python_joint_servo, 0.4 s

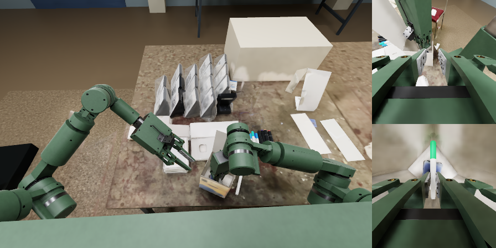R joints 138 -91 17 95 48 -106 -116, 360 -141 67, 0 0 -100, 32 -95 0, 11. L joints -119 -97 134 -96 -59 95 50, 367 -14 211, -33 -66 -67, -90 43 1, 26. Torso joints 171. Base. Head -2 54. Camera 115 1 789, 59 -2 -81, -5 -100 -1
right.servo_j([2.412, -1.583, 0.290, 1.652, 0.831, -1.851, -2.026])
right.gripper.move(0.011)
left.servo_j([-2.069, -1.698, 2.338, -1.681, -1.035, 1.650, 0.876])
left.gripper.move(0.026)
torso.move(0.171)
base.move(0.000, 0.000, 0.000)
head.move(-0.035, 0.949)

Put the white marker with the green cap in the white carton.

right.gripper.move(0.026)
